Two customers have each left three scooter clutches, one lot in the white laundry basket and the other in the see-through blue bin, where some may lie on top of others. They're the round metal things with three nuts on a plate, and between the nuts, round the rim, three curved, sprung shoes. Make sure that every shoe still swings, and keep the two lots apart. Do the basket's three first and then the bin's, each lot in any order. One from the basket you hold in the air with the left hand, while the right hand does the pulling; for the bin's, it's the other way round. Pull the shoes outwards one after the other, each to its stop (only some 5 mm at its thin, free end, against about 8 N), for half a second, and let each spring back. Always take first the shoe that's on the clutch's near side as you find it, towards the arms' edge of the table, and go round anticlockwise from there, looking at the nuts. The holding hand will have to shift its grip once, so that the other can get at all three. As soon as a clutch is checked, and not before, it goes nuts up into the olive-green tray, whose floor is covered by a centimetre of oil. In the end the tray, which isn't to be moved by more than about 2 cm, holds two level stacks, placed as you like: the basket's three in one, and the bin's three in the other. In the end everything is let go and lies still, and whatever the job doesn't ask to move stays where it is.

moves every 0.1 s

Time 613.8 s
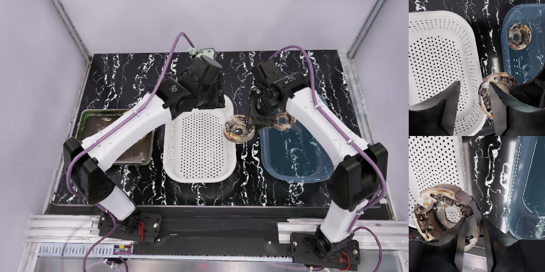C562 R528697371476593527596526495023 L501676382529568567595473487041

R491493524513519504490 L511531469483498508500
R490491526514518505490 L509532471484499509500
R490490527515518505490 L508532473483498509500
R491491528515516505490 L509530473485501509500
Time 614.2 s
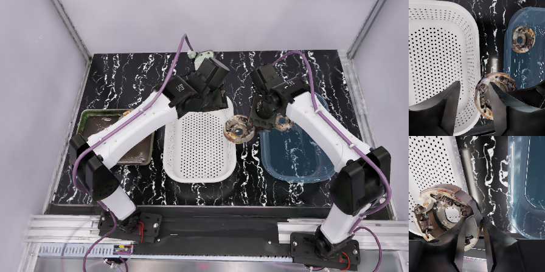C562 R529697370480593531595526484023 L501677381521572567596473499041

R491491528514512504490 L510529473486505508500
R490491529514509504490 L508528472487508508500
R490491529514507504490 L508526473488509508500
R489491529514506504490 L509526474488510508500
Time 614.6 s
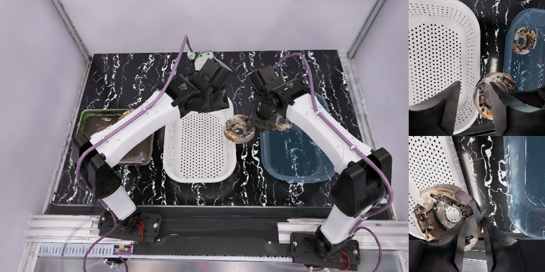C562 R529697370482593532595525479023 L501678381518573566596473503041

R489491528513506504490 L509526474488510508500
R489490527513505505490 L509523476489509507500
R490491525512504505490 L505517481491507505500
R491492522510502504490 L502509487494505503500
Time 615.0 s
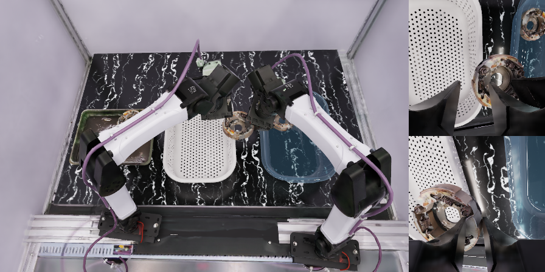C562 R528697373483591538593527477023 L504684376517579558598479499041

R492492518508501504490 L500502493497503501500
R493492514507500503490 L500499497
R493493511505499503490
R495495508504499502490
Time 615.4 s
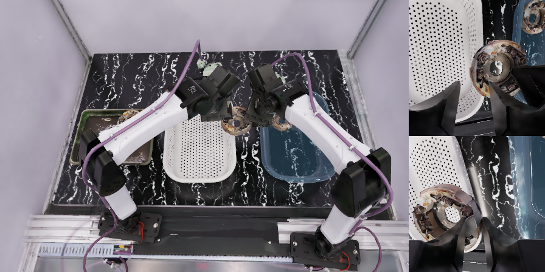C562 R527696376482589542593530477023 L504685375518581556598480498041

R497496504 L500498501
R498497502 L500498501
R499498501 L500498501
hold
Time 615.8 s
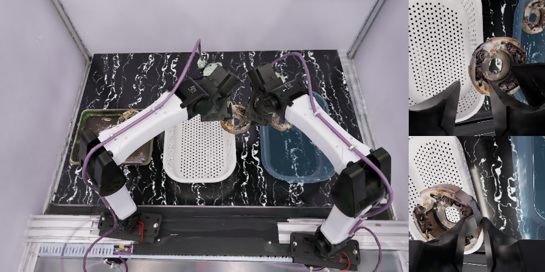C562 R527696376481588544593531478023 L504685374518581556598480497041

hold
hold
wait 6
L502502503500501500500
L505505505500502500500
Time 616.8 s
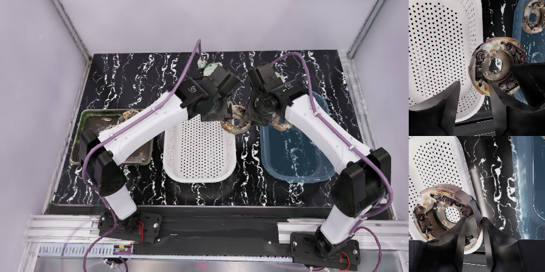C562 R527696376481588544593531479023 L504685375518581556598480497041

L506510507
L506514508
L505518507
L503521506
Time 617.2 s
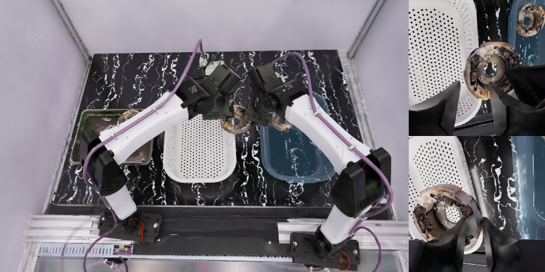C562 R527695376481588544593531479023 L506684376521579558597478495041

L501523504497501502500
L500526503496501503500
L500528502496501503500
L500529503495501503500
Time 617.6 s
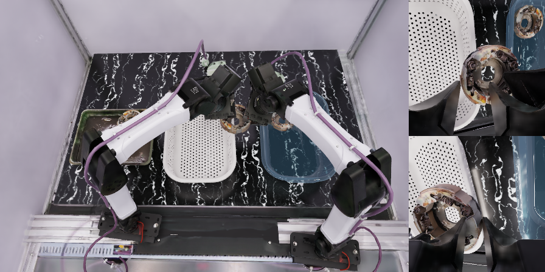C562 R527695377481588544593531479023 L507685377522578559597477494041

L499527502495500503500
L498524501495500503500
L497522500496500503500
L496521500496500503500
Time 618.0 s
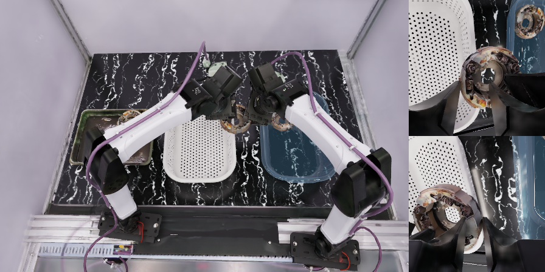C562 R527695377481588544593531479023 L508687378522578558597478494041

L496520500496500503500
L496519499496500503500
L496517499496500503500
L497512499497500502500
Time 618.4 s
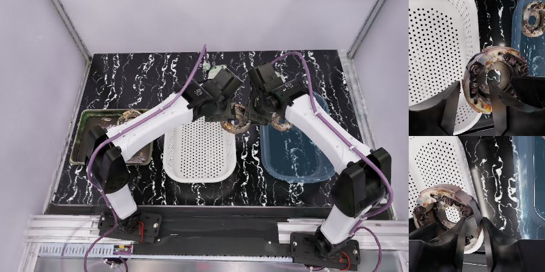C562 R527695377481588544593531479023 L507691378520580556598480495041

L499506500
hold
hold
hold
hold
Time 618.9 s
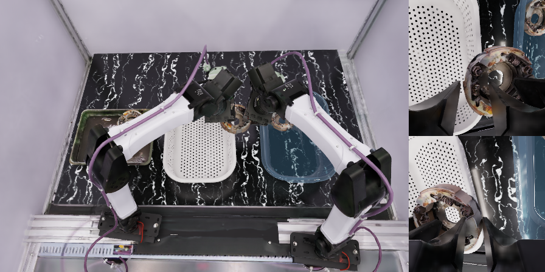C562 R527695377481588544593531479023 L507692378519581556598480495041

L498500501500499500460
L497500501500499499460
L498499502500499499474
L500498501500499498477
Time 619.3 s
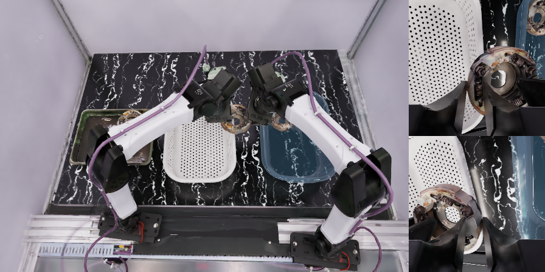C562 R527695377481588544593531479023 L506692378519581555598481495023

L498498500500495498477
L496498498500490498477
L493498497500486498490
L490498496500483498490
L488498497501482499490
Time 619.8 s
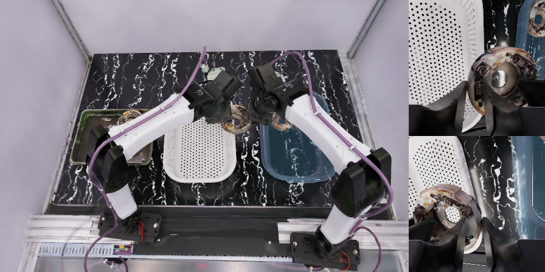C562 R527695376481588544593530480023 L506693377517582555598480499023

L488497498501482499490
L488497498501483499490
L489497499501486499490
R498500501 L490496499501488499490
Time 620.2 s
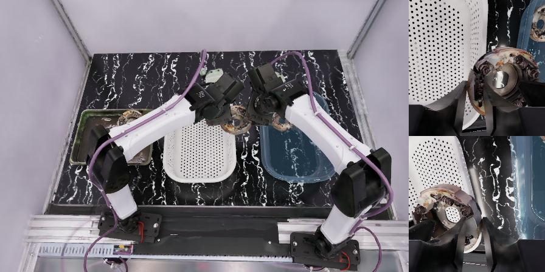C562 R527695376481588543593530480023 L505693376513582556598480506023

R498500501 L491496500501490499490
R498500501 L491496500501490499490
R498500501 L491496500501491499490
R498500501 L491496500501492499490
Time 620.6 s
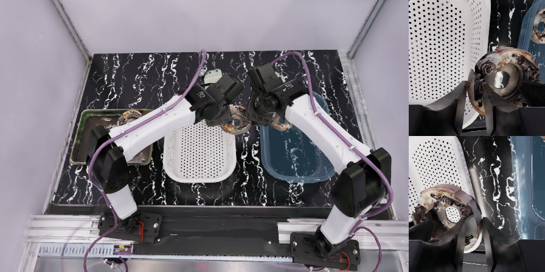C562 R527695376481588543593530479024 L505693376511582557598480509023

R498500501 L493496501501493500490
L495496501501495500490
R502500502 L497497502501496499490
R503501502 L499497503
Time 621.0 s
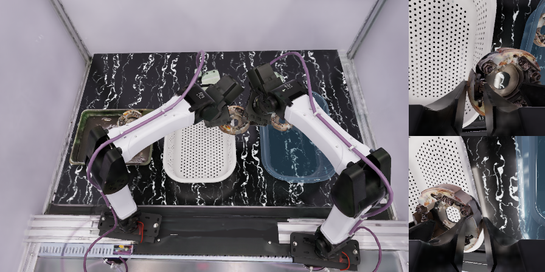C562 R526695376479588543593532480024 L503693376508582557597481513023

R503501502 L499497503
R504501501 L500497502
R503501500 L500497502
R503502500 L500497502
R502502499 L500497502
R503502500 L500497502
R502502500 L500497502
R502502499 L500497502
R502501499 L500497502
R503502499 L501497501
R503502499 L501498501
R502502499 L501498501
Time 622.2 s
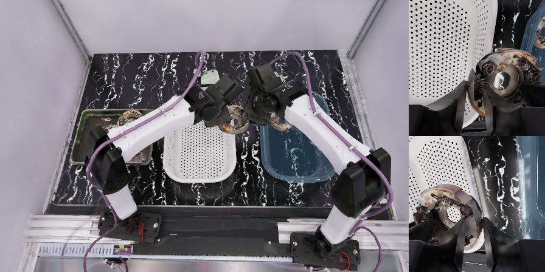C562 R525695376479587544592532480024 L503693376508581558597481514023

R502502499 L501498501
R502502498 L501498501
R501502498 L501498501
R501502498 L504498503501506499490
R502502498 L507498504501511500490
R502502498 L510498506501516500518
R502502498 L513498506501520499518
R502502497499498498490 L514499503501519499517
